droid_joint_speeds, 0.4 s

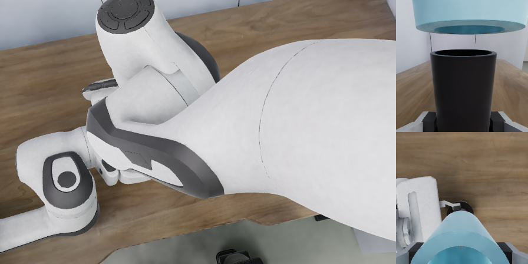R joints 16 6 12 -135 -2 140 75, 450 -11 202, 0 -1 -100, 0 -100 1, 63. L joints -112 -93 120 -140 17 175 145, 452 -2 73, 14 -95 -27, -99 -14 0, 43. Camera 165 -31 835, 33 -7 -94, -22 -98 0

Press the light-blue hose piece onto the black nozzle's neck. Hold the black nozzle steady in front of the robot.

[0.00, 0.04, 0.00, -0.01, -0.02, 0.05, 0.01, 0.73, 0.00, 0.00, 0.00, 0.00, 0.00, 0.00, 0.00, 1.00]
